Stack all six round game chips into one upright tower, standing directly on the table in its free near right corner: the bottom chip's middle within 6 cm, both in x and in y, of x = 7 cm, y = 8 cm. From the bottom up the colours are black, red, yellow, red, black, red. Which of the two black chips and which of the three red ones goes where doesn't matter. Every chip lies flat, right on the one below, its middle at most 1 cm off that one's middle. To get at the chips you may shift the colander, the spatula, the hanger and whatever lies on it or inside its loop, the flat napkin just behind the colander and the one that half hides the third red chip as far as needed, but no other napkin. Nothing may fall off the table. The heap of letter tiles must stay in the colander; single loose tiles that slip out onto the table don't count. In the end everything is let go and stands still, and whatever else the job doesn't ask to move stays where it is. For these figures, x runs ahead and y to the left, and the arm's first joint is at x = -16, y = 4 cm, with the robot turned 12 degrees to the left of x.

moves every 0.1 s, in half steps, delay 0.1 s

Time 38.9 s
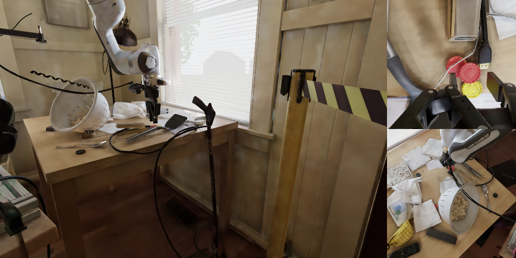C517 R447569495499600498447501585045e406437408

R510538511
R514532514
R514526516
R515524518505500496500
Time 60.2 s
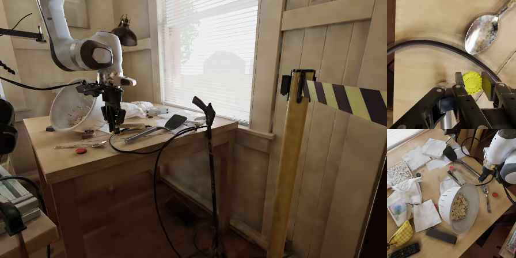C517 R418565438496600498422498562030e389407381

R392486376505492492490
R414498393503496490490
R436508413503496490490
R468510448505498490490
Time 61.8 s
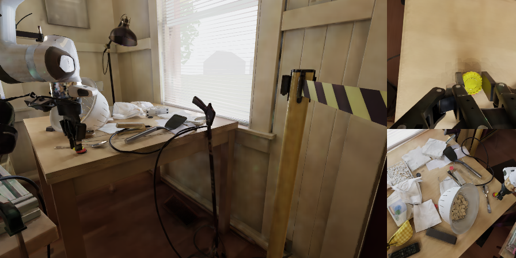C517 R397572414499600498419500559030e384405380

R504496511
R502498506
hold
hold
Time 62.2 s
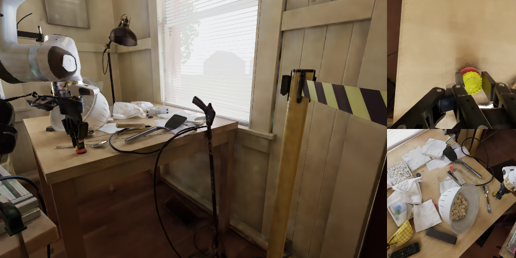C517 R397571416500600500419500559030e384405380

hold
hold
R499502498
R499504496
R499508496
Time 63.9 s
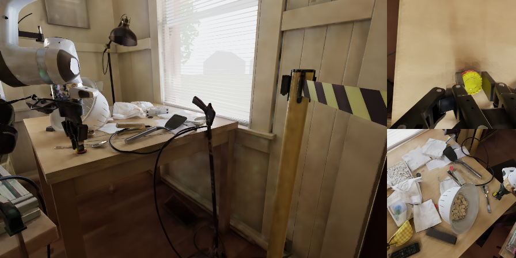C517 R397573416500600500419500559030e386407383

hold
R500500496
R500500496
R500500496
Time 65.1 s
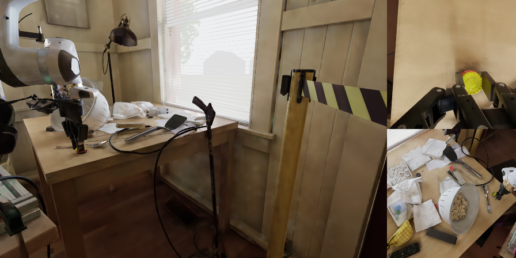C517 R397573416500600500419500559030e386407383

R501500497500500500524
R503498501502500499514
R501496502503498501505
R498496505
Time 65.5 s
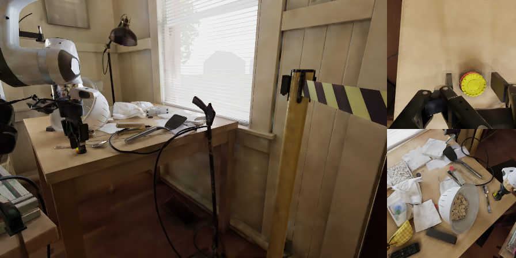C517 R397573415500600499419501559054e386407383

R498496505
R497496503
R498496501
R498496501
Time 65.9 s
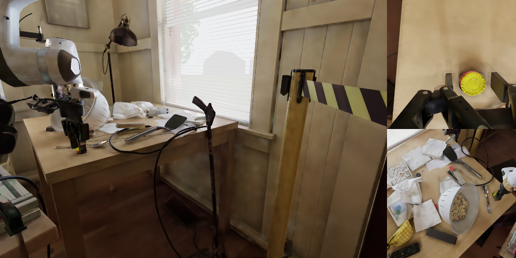C517 R398573415500600499419501558054e386407383

R496496501
R496498501
R496482501
R501466502
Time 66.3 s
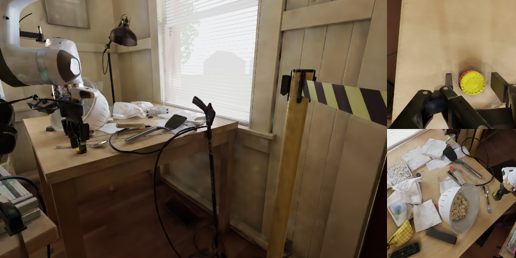C517 R397573416500600500419500558054e386406382

R519446516
R540430521
R572434546493496494500e430468462
R597442571493496494500e464484483
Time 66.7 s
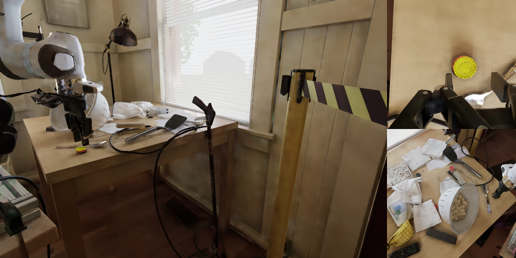C517 R399568420498600503420497559054e383404376

R615456596494494496500
R619472614496496500500
R615488626495498504500
R610502636496498506500
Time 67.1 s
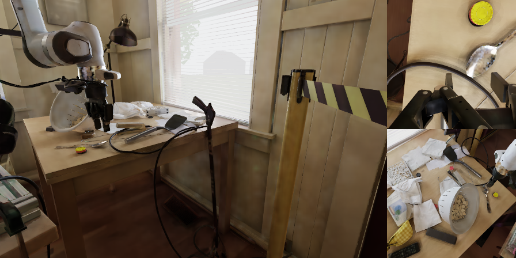C517 R416559432503600502419501558054e380402375

R599512647495496508500
R589518655495496508500
R574520666494498507500
R566520672493498505500
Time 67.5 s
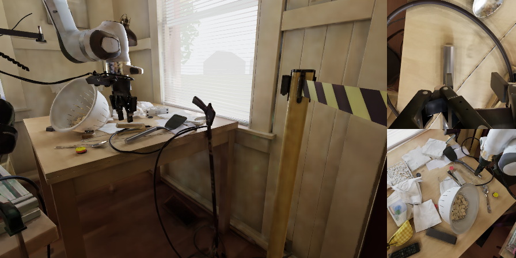C517 R431556451502600503418500557054e391407379

R565524674493500505488
R566526674492502503488
R574536666492502501490e567610605
R581548660492502501500
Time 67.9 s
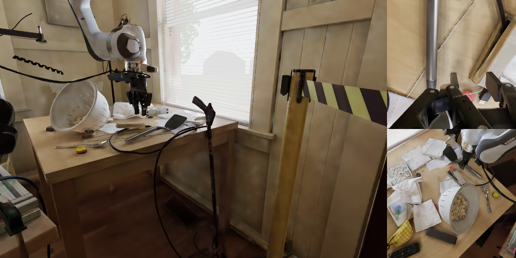C517 R440554475500600504416498554042e400417388

R572570631492504501500
R559588606492504501500
R540588566489502500500
R523580538489502498500
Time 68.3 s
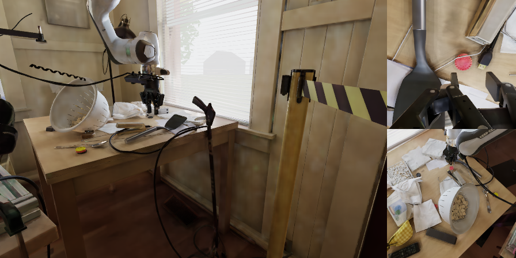C517 R449559493499600504417497555042e407429399

R512562521490500497500
R507544512490500497500
R505532507490500495500
R504528505490500495500
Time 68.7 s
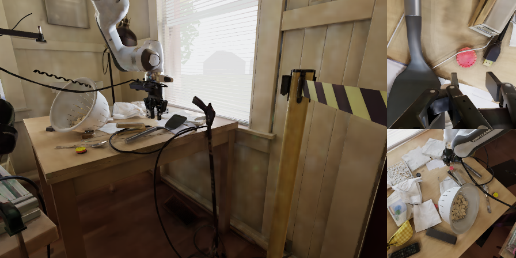C517 R451565496498600504417496555042e411436402

R501526504490500495500
R499526503490500495500
R499526503490500495500
R501526502490500495500
R501526502490500495500
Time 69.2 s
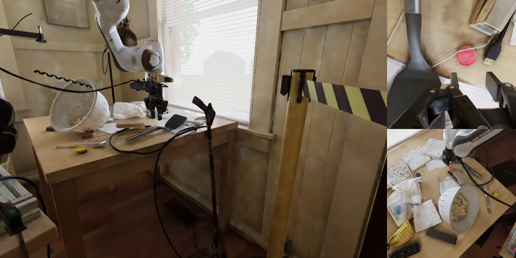C517 R451566496498600504417496555042e411436403

R499524503492502496500
R500516504495504498500
R501508502
hold
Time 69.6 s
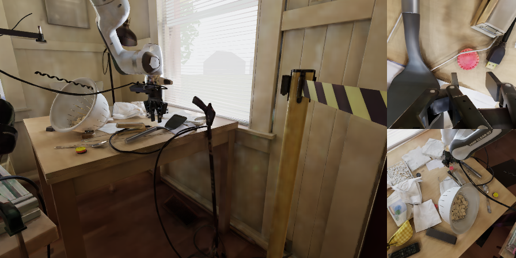C517 R451569496500600500416500555042e410439405

R504496499
R501496497
R499496496
R497498497
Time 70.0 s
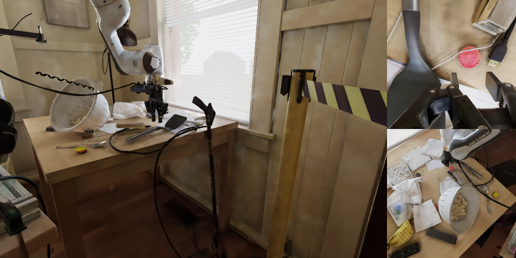C517 R452569497500600499417500556042e410439406

R497498497
R497498497
R497498497
R497498497
R497498497
R497498497
R497498497
R497498497
R497498497
R497498497
R497496497
R497496499
R499496498
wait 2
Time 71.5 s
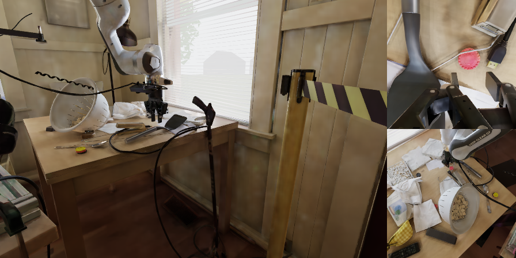C517 R451569496500600499417500556042e410439405

hold
hold
hold
R503512503500508500500
R506522504500516500500
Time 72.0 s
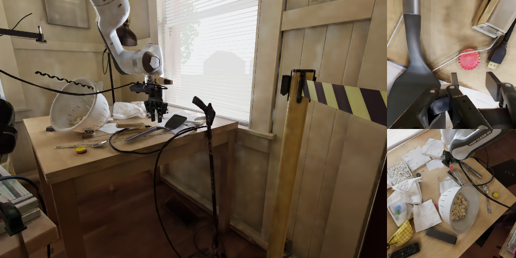C517 R451569496500600499417500556042e410439405

R507532506500514500500
R507542506502510499500
R505544509
R507544512
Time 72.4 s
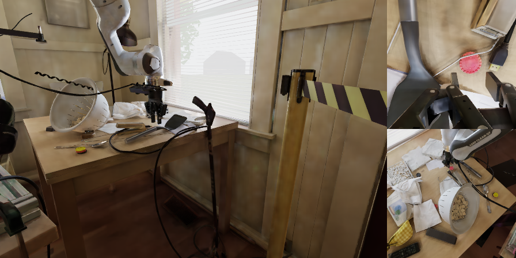C517 R451571495499600499420500561042e411439405

R507538514
R508532516
R510526515503498497500
R510522515
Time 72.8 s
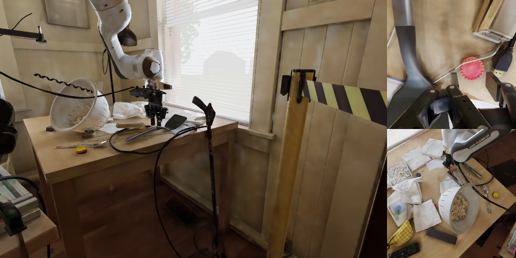C517 R451574494498600499421499561042e411441406

R507518512503488497500
R503518508503480497500
R498518501503470497500
R492516496503464497500
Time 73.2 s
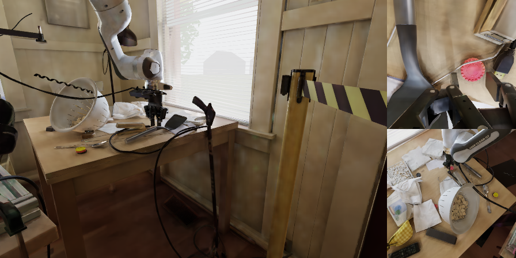C517 R450575494499600499419500558042e411441406

R491514493504466499500
R490512489502470499500
R492510490502478499500
R494510489500482500500
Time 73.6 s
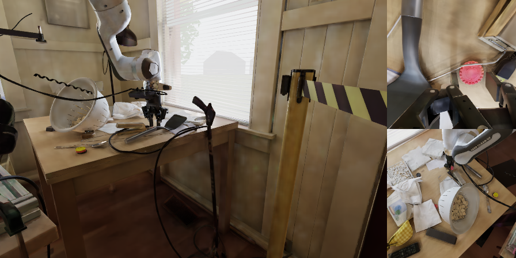C517 R449575494500600499411500546042e412441405

R497510492500488500500
R500510494503490501500
R500510496503494501500
R500510496502494499500
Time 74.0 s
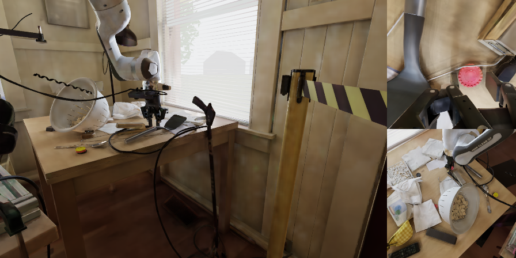C517 R449575493500600499409500542042e412440405

R500510496
R500508496
R500508496
R500508496
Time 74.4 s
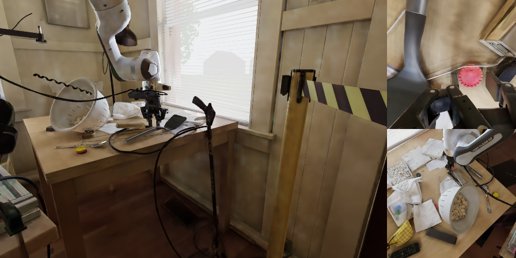C517 R449575493500600500409500540042e412440405

R500508496
R501506497
R504502500
R506498504
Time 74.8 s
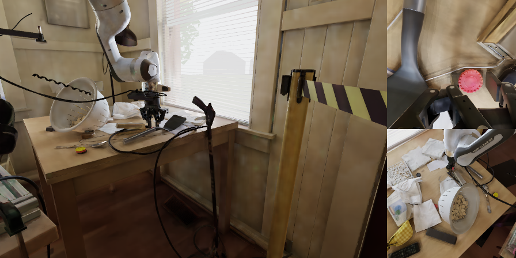C517 R448576492500600500408500540042e412440405

R506498504
R506498504500500500473
R506498504500500500473
R504500505500500500477
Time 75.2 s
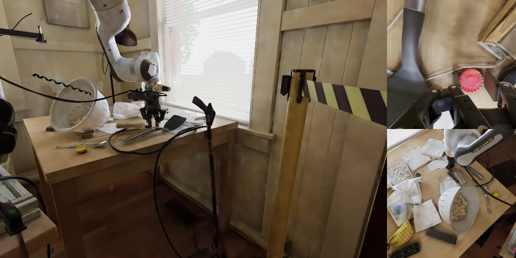C517 R448576492500600500408500540035e412440405

R504502505500500500485
R504502505500500500485
R504502505500500500485
R504502505
R504502505
R504502505
R504502505
R504502505
R504502505
R504502505
R504502505
R504502505
R504502505
R502502506
R500502506
R500502504
R498502505
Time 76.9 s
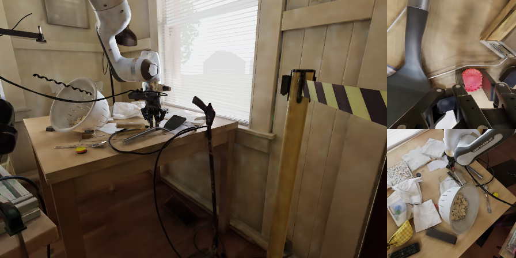C517 R449576492500600500408500540030e412440404

R497502503
R497502503
R498482507500502500490
R500464511500504500490
R493426498498506501490
R484392485499510503490
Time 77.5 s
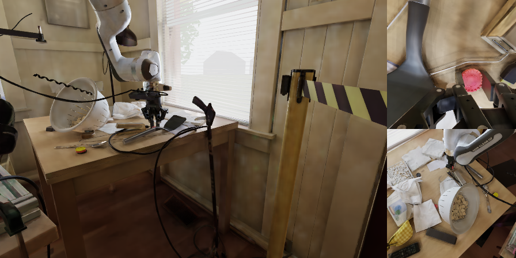C517 R450575493501600501408500540030e412440404

R459388436499512503490
R436394391498514501490
R421424344496514501490
R412446319496516501490
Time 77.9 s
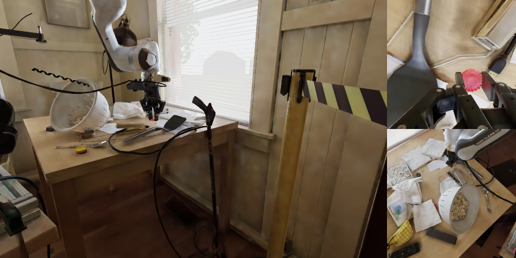C517 R448564490500600501410500543030e409432400

R411464311500518500490
R413474311501518497490
R410478314501518497490
R405480320501518497490
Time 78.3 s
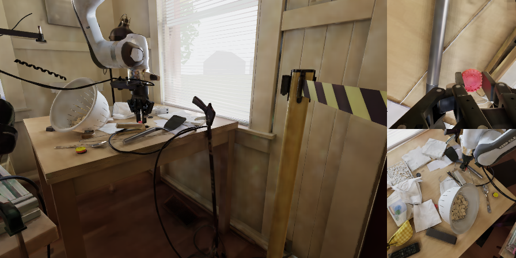C517 R438563467498600499412499548030e402419389

R394480330500518496490
R386482337500518496490
R377484347500518496490
R371484354502518493490
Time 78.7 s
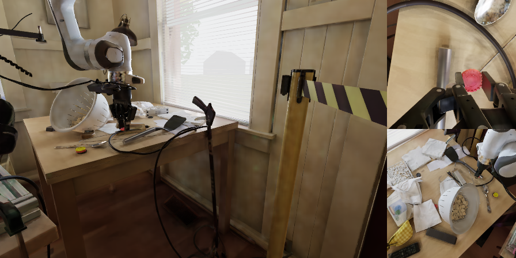C517 R425564446497600499415498553030e394410381

R374486357502514493490
R377486358501512491490
R400494373499508492490
R420502387498506490490
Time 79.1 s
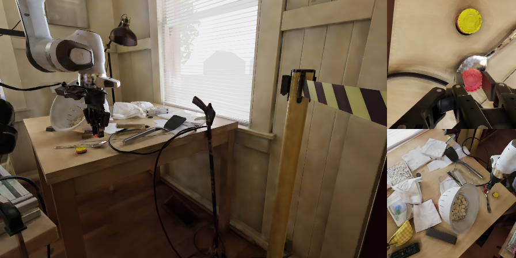C517 R406566429496600500417497556030e384404377

R455506419499506492490
R475508450502506493490
R487506475502508495490
R489508487503506497490
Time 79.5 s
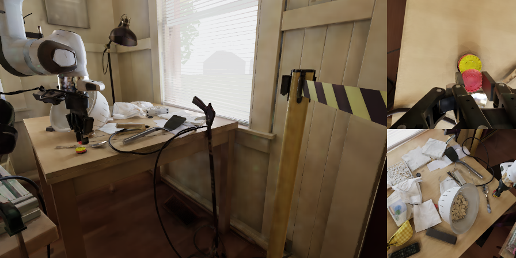C517 R400568418499600499417500556030e381403375

R485508495502506499490
R487506499502506499490
R488504502502506499490
R488502502504506499490
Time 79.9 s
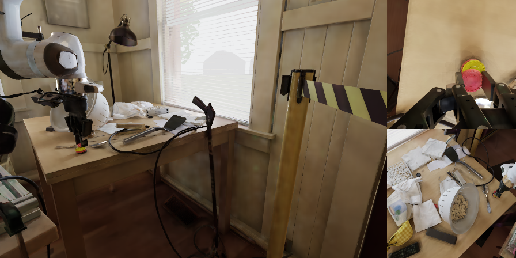C517 R400569417500600498418501557030e383404377

R487498500504504499490
R487496500
R487494500
R487494500504506500490
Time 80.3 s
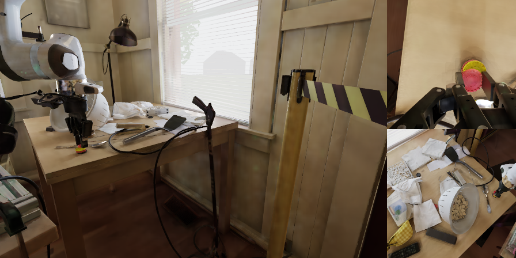C517 R400570417500600498418501557030e384404378

R489494500
R490496495
R493496494
R495496493
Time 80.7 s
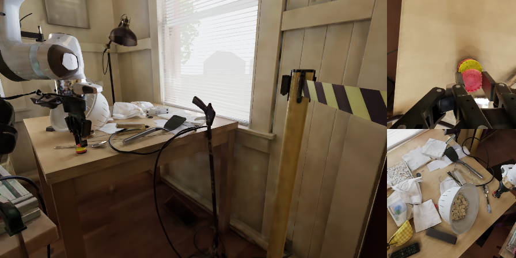C517 R399570418500600500419500558030e384404378

R500496496
R503494497
R504494499
R504496499
